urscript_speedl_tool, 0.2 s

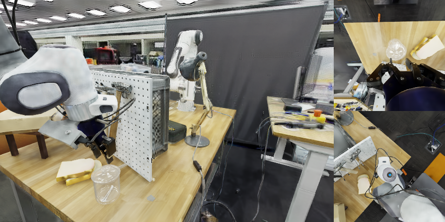R -199 309 467, 11 97 22, -87 -1 50, 52. Camera 467, 1 30 96, 100 -3 0

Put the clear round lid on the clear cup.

speedl(in_tool([0.016, 0.005, -0.052, 0.00, 0.02, -0.02]), a=5)
rq_move(104)
